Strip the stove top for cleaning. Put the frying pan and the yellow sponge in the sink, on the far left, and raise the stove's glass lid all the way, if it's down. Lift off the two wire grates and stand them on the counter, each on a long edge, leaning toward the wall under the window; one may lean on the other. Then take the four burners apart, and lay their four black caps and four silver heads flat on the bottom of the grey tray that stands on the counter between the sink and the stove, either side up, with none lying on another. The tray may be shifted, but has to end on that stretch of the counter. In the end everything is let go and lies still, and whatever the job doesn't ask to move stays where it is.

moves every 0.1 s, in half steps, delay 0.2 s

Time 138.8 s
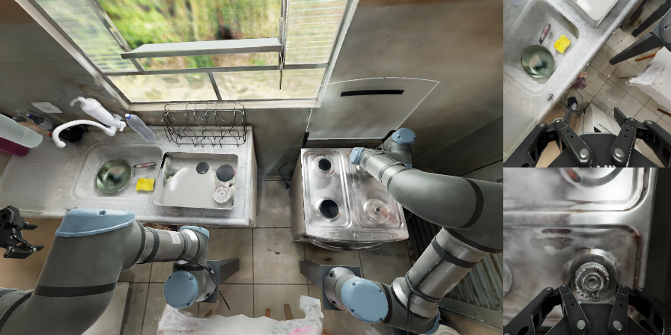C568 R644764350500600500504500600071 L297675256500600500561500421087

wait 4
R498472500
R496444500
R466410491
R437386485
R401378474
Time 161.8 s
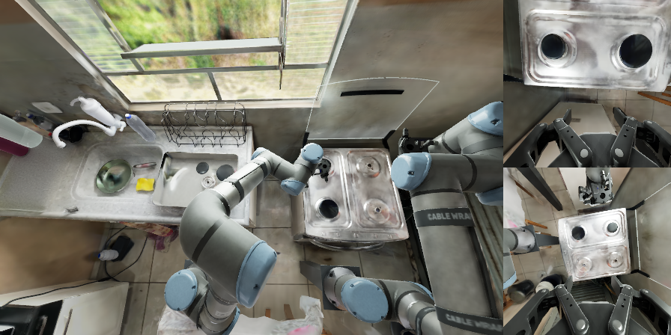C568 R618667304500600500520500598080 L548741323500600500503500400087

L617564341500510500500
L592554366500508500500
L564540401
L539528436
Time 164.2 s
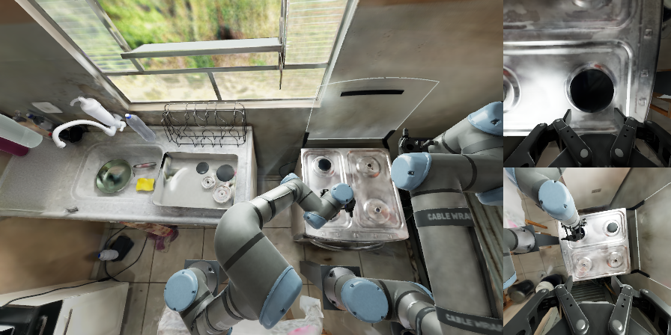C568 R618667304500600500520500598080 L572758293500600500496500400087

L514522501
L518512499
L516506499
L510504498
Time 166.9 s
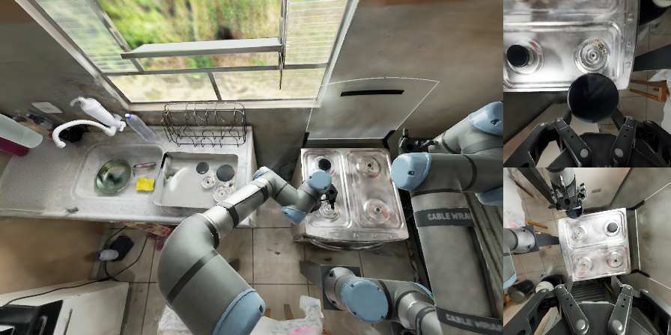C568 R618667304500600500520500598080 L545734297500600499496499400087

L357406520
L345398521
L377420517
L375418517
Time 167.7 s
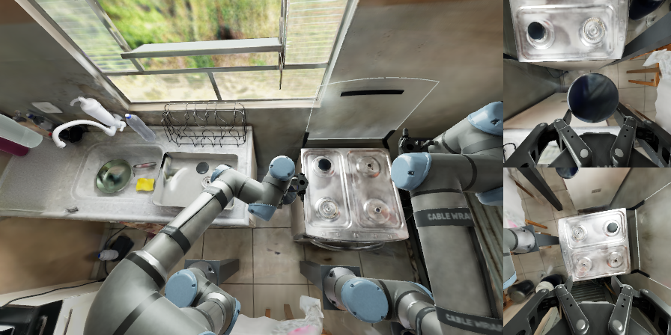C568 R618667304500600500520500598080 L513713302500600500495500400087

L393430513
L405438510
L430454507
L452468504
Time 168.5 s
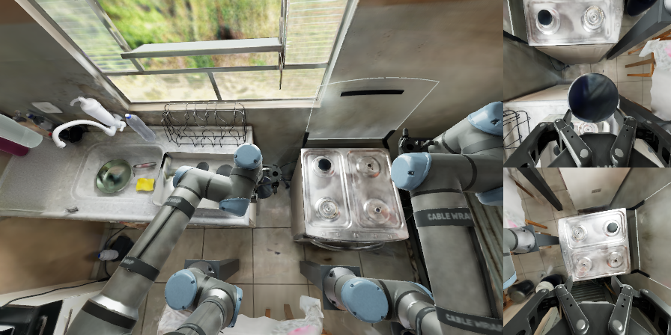C568 R618667304500600500520500598080 L491699305500600500495500400087

hold
L504504498
L506504498
L506502500
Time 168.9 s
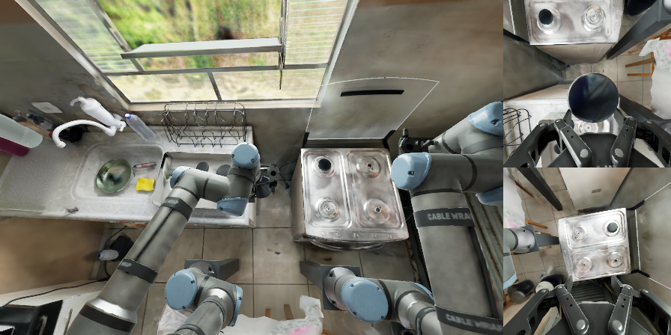C568 R618667304500600500520500598080 L490698305500600500495500400087

L506502500
L504502500
hold
hold
hold
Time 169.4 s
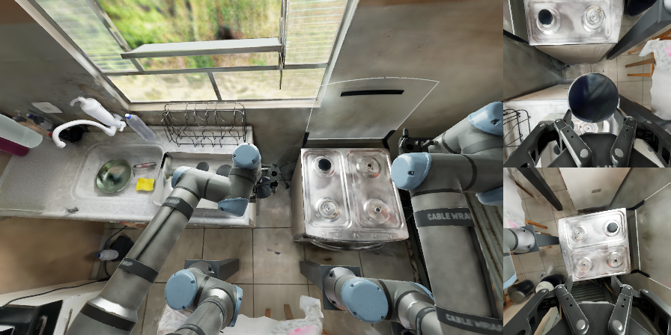C568 R618667304500600500520500598080 L491698305500600500495500400087

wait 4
L490502508
L468510535498502500490
L433522571
L389536613
L337550649
L282566673
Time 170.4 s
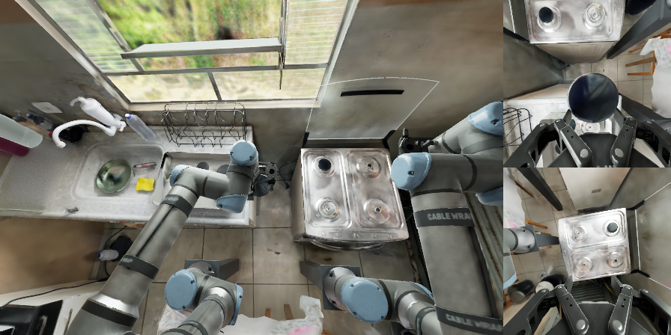C568 R618667304500600500520500598080 L487699309500600500495500400087

L316554638
L274566640
L330548597
L281562600502502500490
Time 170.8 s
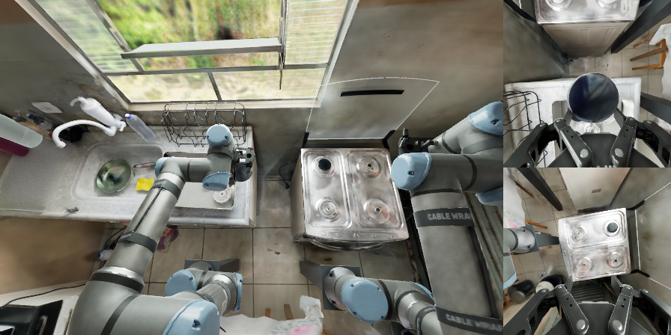C568 R618667304500600500520500598080 L466706327500600499494499400087

L234574594
L275562574
L235574562
L304556539
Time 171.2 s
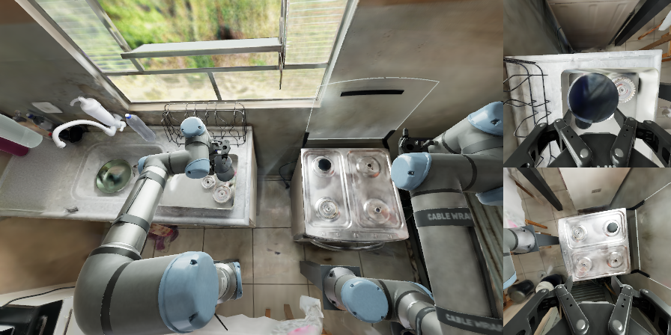C568 R618667304500600500520500598080 L440713340500600500494500400087

L273564528
L253570511
L300558505
L296560493500502500490
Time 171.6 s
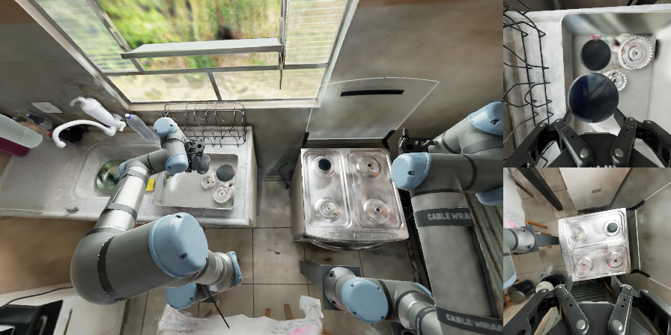C568 R618667304500600500520500598080 L413720346500600500493500400087

L321554484
L353544483
L397532485
L436520491
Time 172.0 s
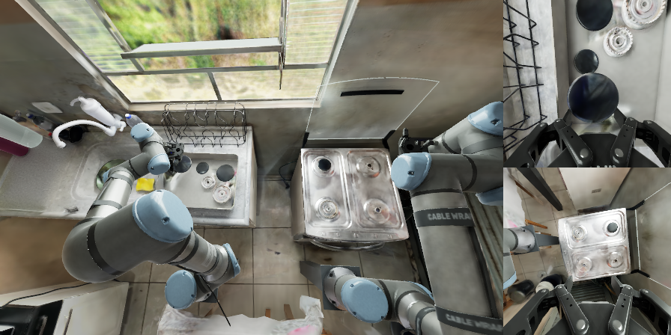C568 R618667304500600500520500598080 L388727346500600500493500400087

L466512495
L484506497
L492504500
L496502500
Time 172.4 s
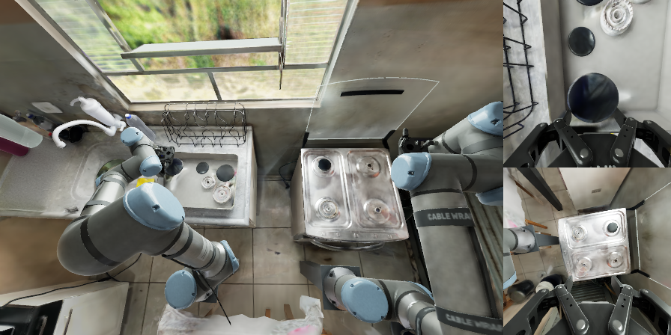C568 R618667304500600500520500598080 L378730344500600500492500400087

hold
hold
hold
hold
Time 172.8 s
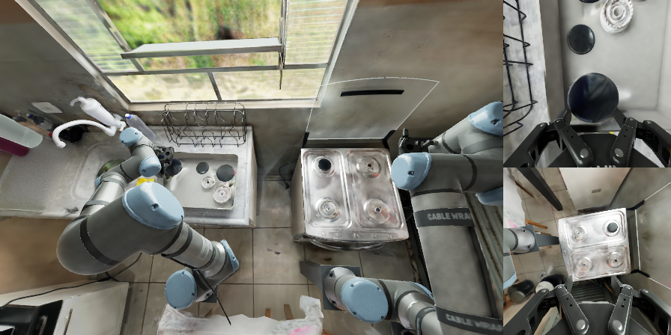C568 R618667304500600500520500598080 L377730344500600500492500400087

hold
L502512500
L502524500
L502532500
L502542498
L502546500
L502546500
L504548500
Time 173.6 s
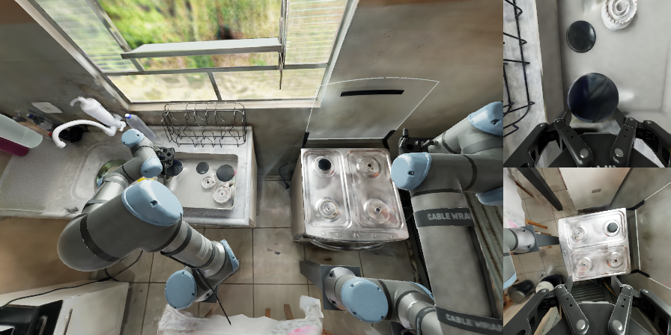C568 R618667304500600500520500598080 L377734344500600500492500400087

L504550498
L504546498
L504536498498500500514
L504524498
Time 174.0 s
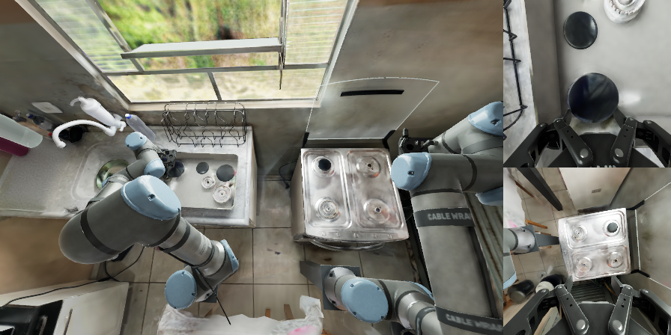C568 R618667304500600500520500598080 L377739345500600500492500400087

L504514498
L502508498
L502504500
hold
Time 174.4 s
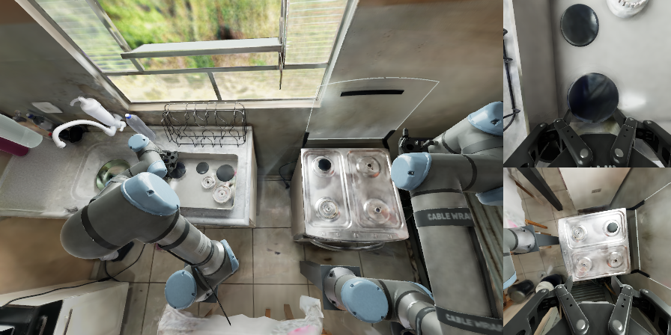C568 R618667304500600500520500598080 L377743345500600500493500400087

hold
hold
hold
hold
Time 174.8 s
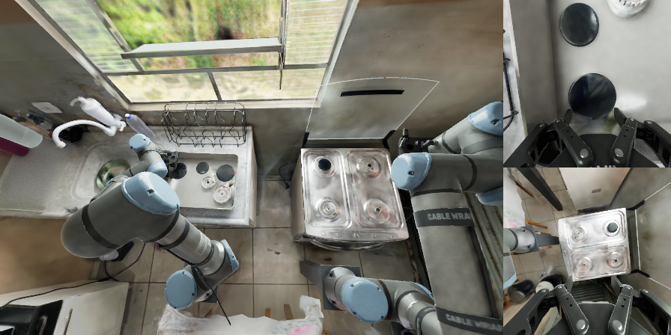C568 R618667304500600500520500598080 L377743344500600499492499400088

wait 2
L500476500
L500454500
L506416498
L510384496
L540374490
L567372483
L595380474
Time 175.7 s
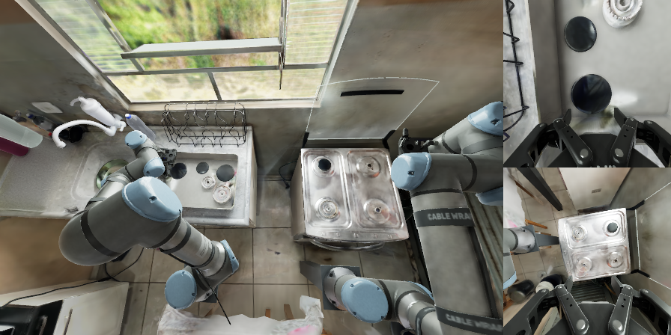C568 R618667304500600500520500598080 L378735344500600499492499400088

L615390469
L628398466
L632404462
L620416465
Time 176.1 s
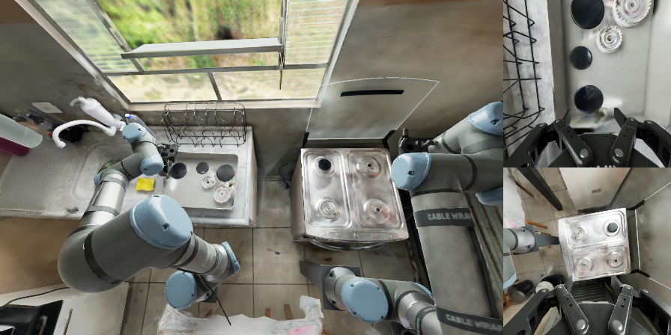C568 R618667304500600500520500598080 L388720342500600499492499400088

L605428469
L575450477
L549468484
L526484491
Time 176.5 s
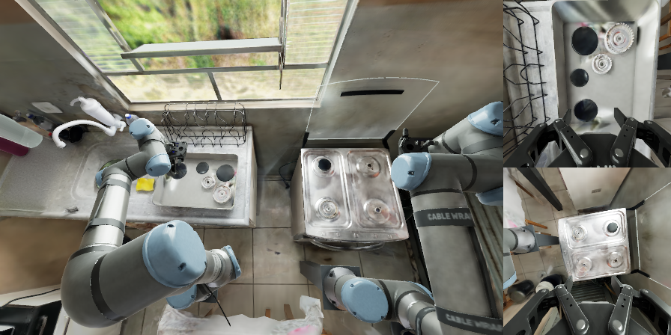C568 R618667304500600500520500598080 L402710338500600499492499400088

L514492495
L506498498
hold
hold
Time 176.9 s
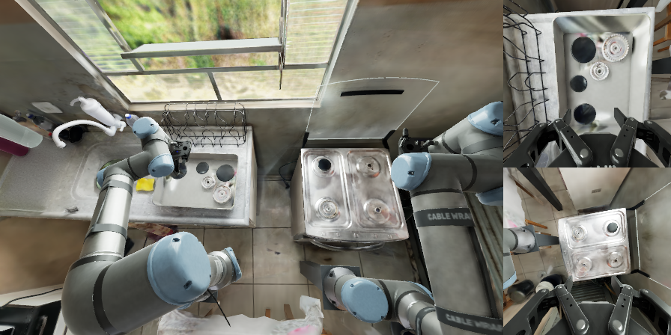C568 R618667304500600500520500598080 L407707337500600499492499400088

L496504502
L494502502
L494502502
L496502502
L496502500
hold
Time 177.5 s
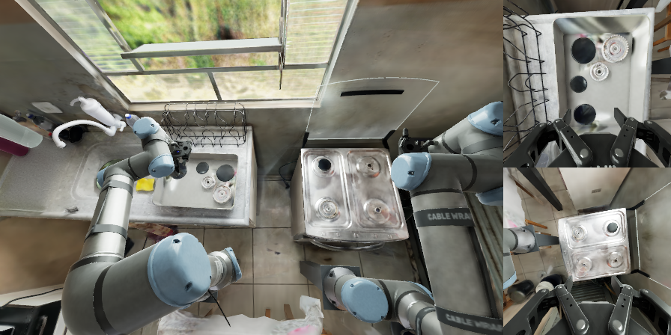C568 R618667304500600500520500598080 L407707337500600499492499400088

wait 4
L510500504
L531506515
L565512531
L610522549500498500500
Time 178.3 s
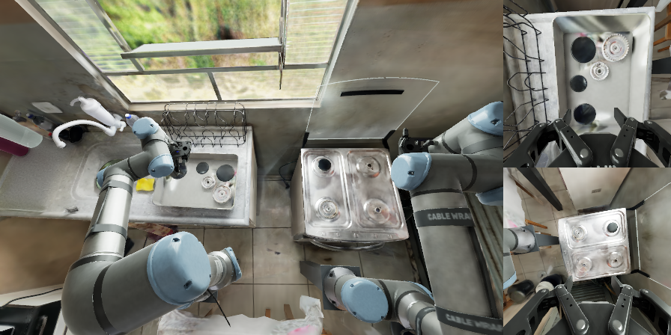C568 R618667304500600500520500598080 L407707337500600499493499400088

L657534563
L709544571
L757556569
L712546551
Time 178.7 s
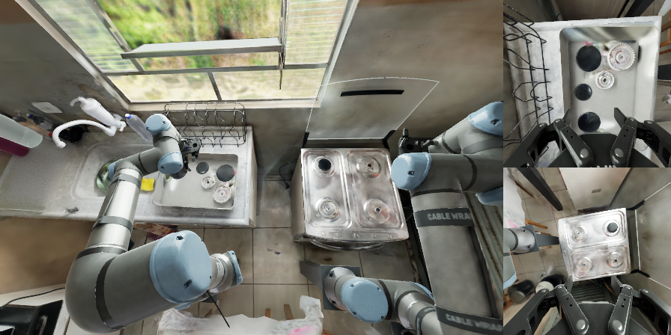C568 R618667304500600500520500598080 L419709342500600499493499400088

L747556539
L783564521
L734554512
L777564492502498500500
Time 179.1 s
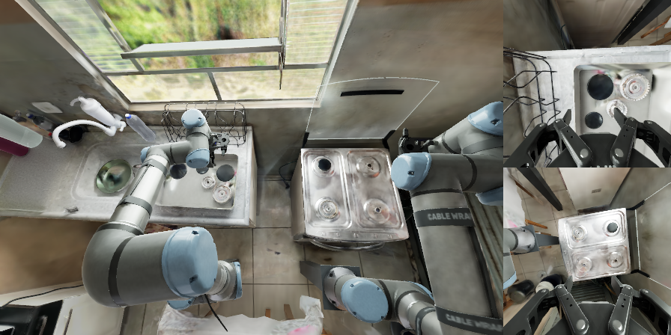C568 R618667304500600500520500598080 L446715349500600499494499400088

L707548487
L756562463
L696548467
L747564437
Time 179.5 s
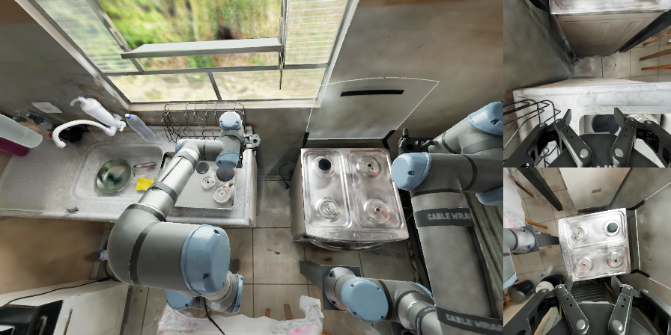C568 R618667304500600500520500598080 L477722349500600500494500400088

L691550446
L740566413
L683550428
L727566392500498500500
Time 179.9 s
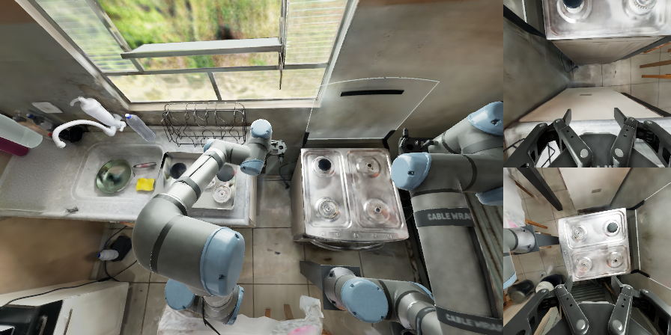C568 R618667304500600500520500598080 L503729344500600500495500400088

L672550412
L708564375
L727574342
L684562366
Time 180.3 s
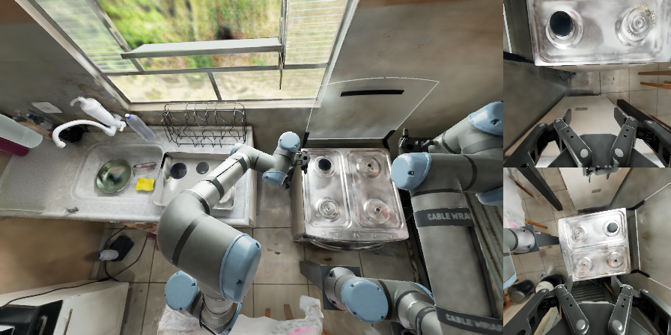C568 R618667304500600500520500598080 L528736333500600500495500400088

L691568342
L680568334
L672568327
L649562340
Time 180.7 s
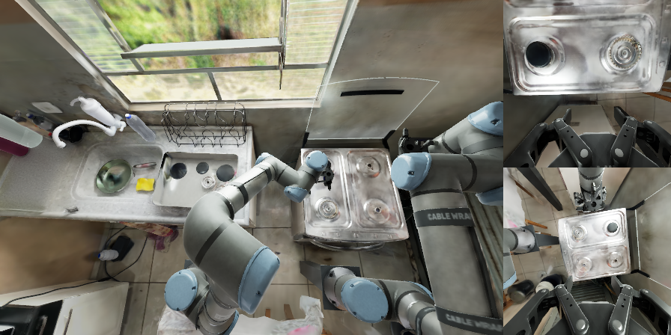C568 R618667304500600500520500598080 L552744316500600500495500400088

L612548373
L572532413
L540520448
L521510473
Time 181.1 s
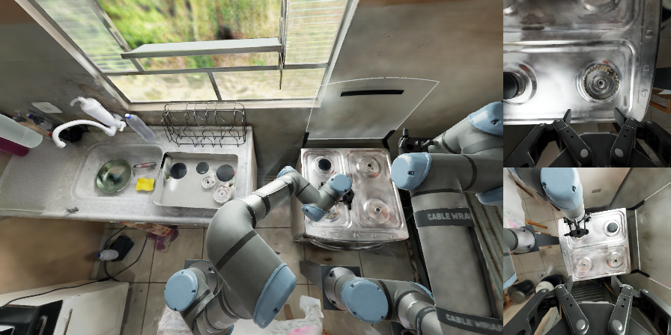C568 R618667304500600500520500598080 L570751298500600500495500400088

L511506486
L506502494
L504502496
hold
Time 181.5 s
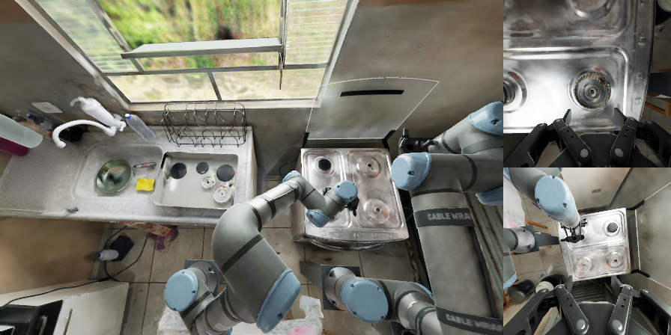C568 R618667304500600500520500598080 L573753293500600500495500400088

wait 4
L500512502
L500524502
L500534502
L500534500
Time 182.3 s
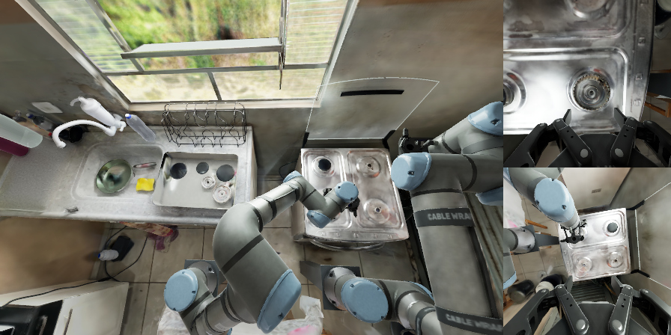C568 R618667304500600500520500598080 L574754293500600500495500400088

L500538500
L498542500
L500544500
L500536498
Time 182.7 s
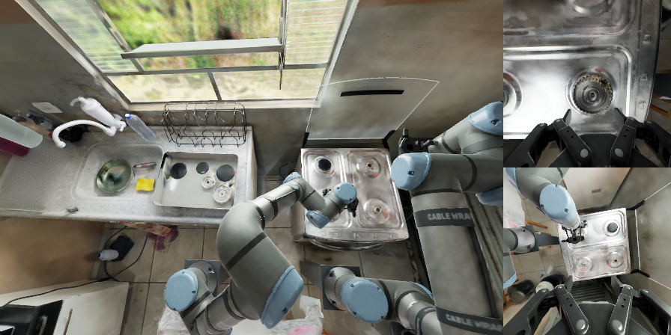C568 R618667304500600500520500598080 L574757293500600500495500400088

L504528498
L510520498
L514512499
L520506499
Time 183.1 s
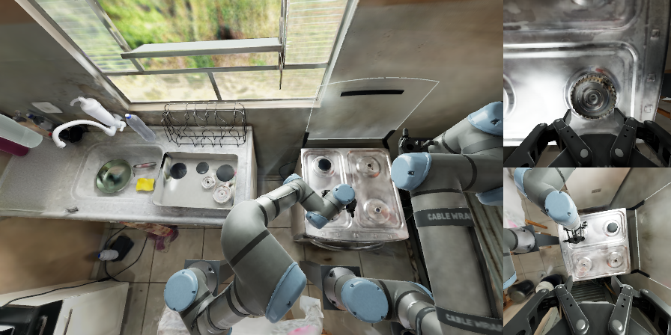C568 R618667304500600500520500598080 L574762293500600500495500400088

L516504499
L510502498
L506502498498498500460
L502502498498498500460
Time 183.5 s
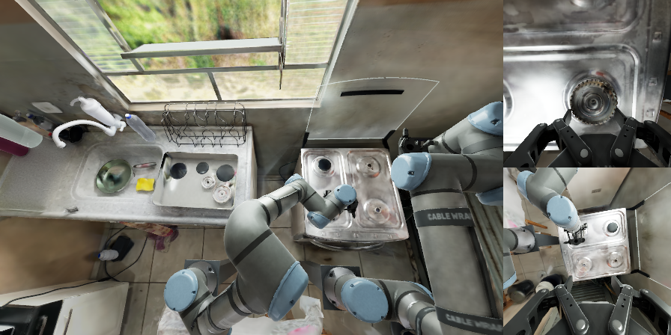C568 R618667304500600500520500598080 L576763293500600500495500400088

L500500498500498500460
L500500500
L498500500500500500460
L498500500500500500460
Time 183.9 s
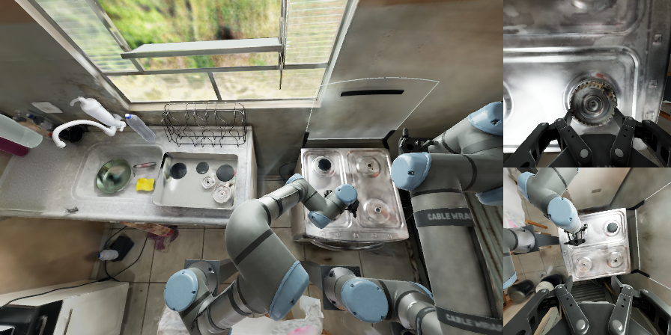C568 R618667304500600500520500598080 L577763293500600500496500400085

L498500500500500500460
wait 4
L498476500
L496450500
L470418503
L446390508
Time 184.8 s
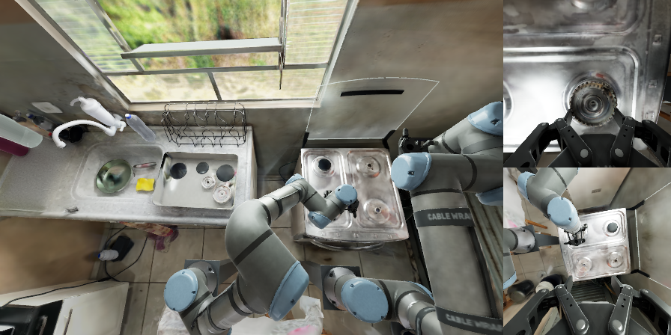C568 R618667304500600500520500598080 L577763292500600500496500400084

L409382514
L381382517
L363386518
L353390520
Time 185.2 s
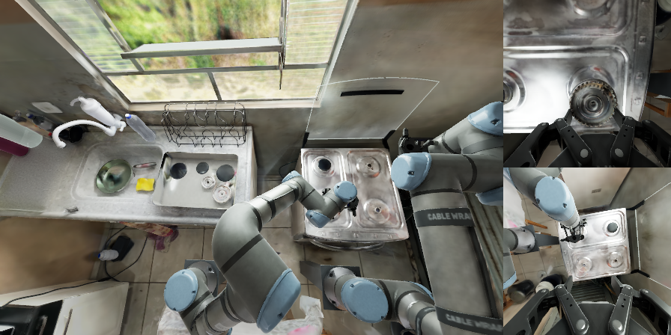C568 R618667304500600500520500598080 L571752293500600500496500400084

L385416515
L383418515
L379418515500502500490
L365410516
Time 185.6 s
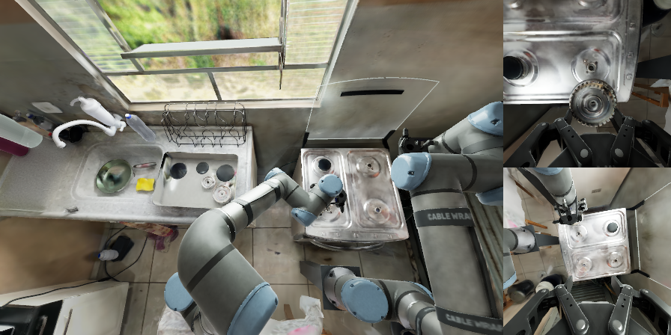C568 R618667304500600500520500598080 L555739295500600500496500400084

L355402518
L349398517
L383420515
L381420513
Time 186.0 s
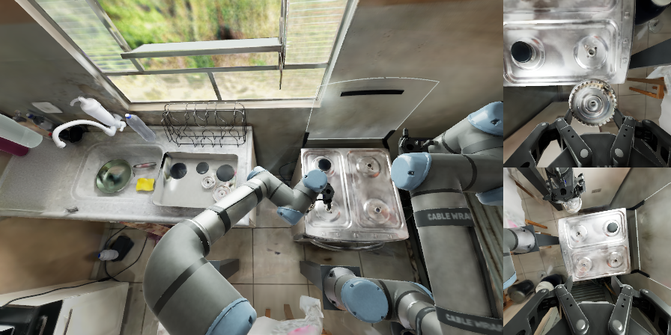C568 R618667304500600500520500598080 L540729297500600499496499400084

L379420515
L367412516
L373414514
L381422513
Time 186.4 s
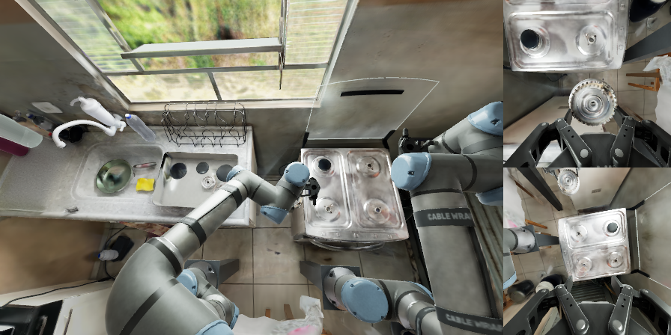C568 R618667304500600500520500598080 L525719298500600499495499400084

L416442508
L444462506
L470478505
L484488503
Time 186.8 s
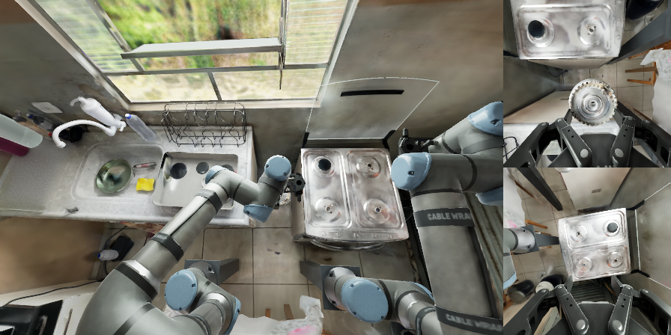C568 R618667304500600500520500598080 L511710300500600499495499400084

L492492502
L496496502
L498496502
hold
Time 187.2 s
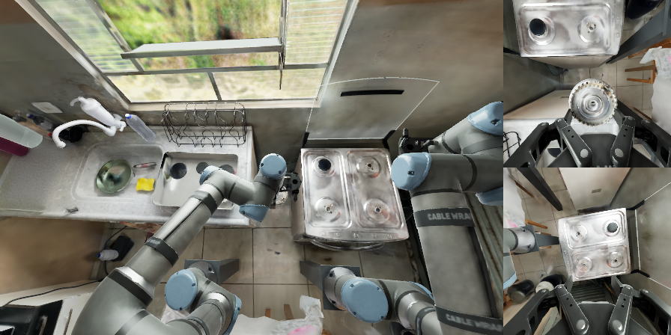C568 R618667304500600500520500598080 L508708300500600499495499400084

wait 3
L494502506
L475506523
L442512549500502500490
L400518578
L355528600
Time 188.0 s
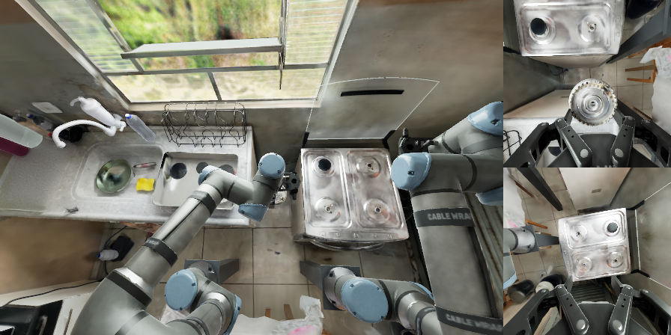C568 R618667304500600500520500598080 L507708301500600500495500400084

L309536618
L266542624
L308534596
L280536588
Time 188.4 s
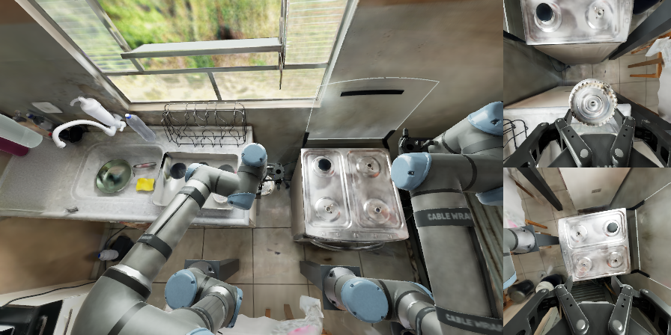C568 R618667304500600500520500598080 L492711313500600500495500400084

L250540575500502500490
L297532555
L262538546
L237540526
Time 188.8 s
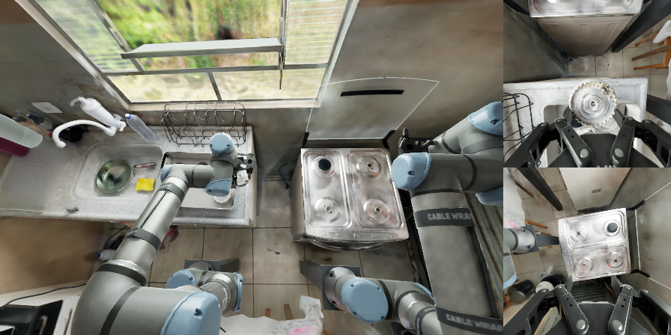C568 R618667304500600500520500598080 L465715325500600500494500400084

L287534517
L262536499
L249538479
L301532477
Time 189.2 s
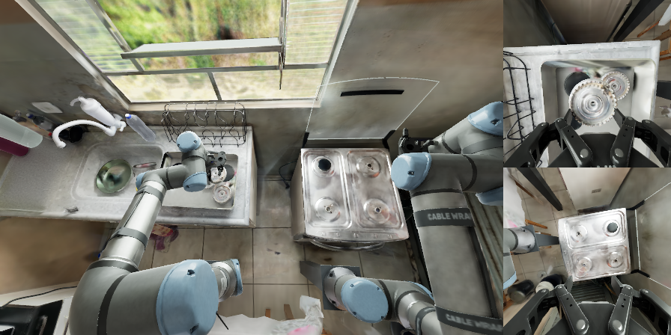C568 R618667304500600500520500598080 L436719329500600500494500400084

L288532461500502500490
L290534445
L289534433
L303532425
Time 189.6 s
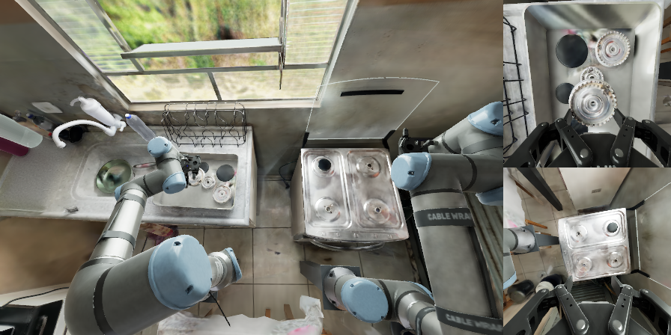C568 R618667304500600500520500598080 L409722327500600500494500400084

L333528429
L378522443
L422516461
L457510476
